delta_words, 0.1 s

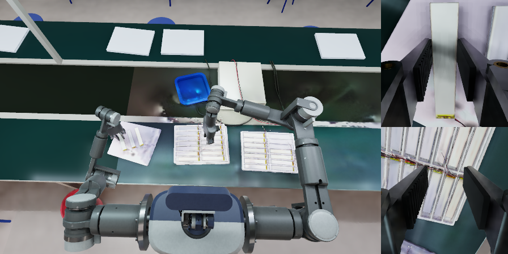R 95 1089 429, 1 100 0, 29 0 -96, 35. L -419 1245 499, 0 100 1, 92 0 39, 23. Camera 1275, 0 91 42, 100 -1 0

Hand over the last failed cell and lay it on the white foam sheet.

R right 0 open 2 L right 3 down 5 near 1 tipright 1 close 10
